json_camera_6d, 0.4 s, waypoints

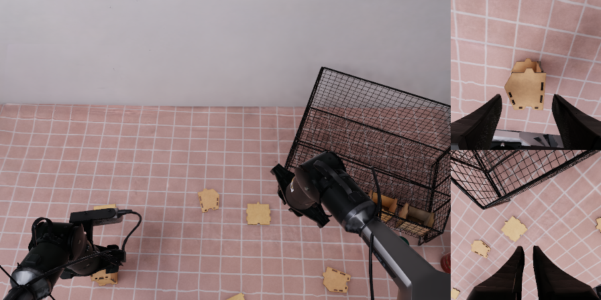R 137 110 832, -8 35 94, 64 73 -22, 12. L -266 245 836, -1 47 88, 99 -10 6, 60. Camera 939, 1 -47 -88
{"right": {"position": [0.137, 0.110, 0.832], "rotation": [0.761, -0.585, 0.279, 0.644, 0.734, -0.218], "gripper": 0.012}, "left": {"position": [-0.266, 0.245, 0.836], "rotation": [-0.118, -0.875, 0.470, 0.993, -0.101, 0.061], "gripper": 0.060}}

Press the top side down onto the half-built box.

{"right": {"position": [0.137, 0.110, 0.832], "rotation": [0.761, -0.586, 0.278, 0.644, 0.733, -0.218], "gripper": 0.011}, "left": {"position": [-0.269, 0.241, 0.838], "rotation": [-0.118, -0.875, 0.469, 0.993, -0.101, 0.061], "gripper": 0.067}}
